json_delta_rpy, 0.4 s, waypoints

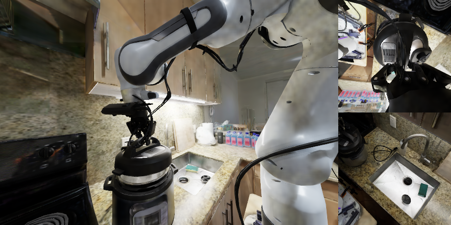R 401 191 475, 9 -26 -96, 96 28 2, 27. Camera 33 418 582, 70 -72 2, -72 -70 -3

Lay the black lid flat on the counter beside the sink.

{"arm": {"position": {"x": -1.1, "y": 5.3, "z": 16.3}, "rotation": {"roll": 1.0, "pitch": 1.3, "yaw": 1.4}, "grip": 0.00}}
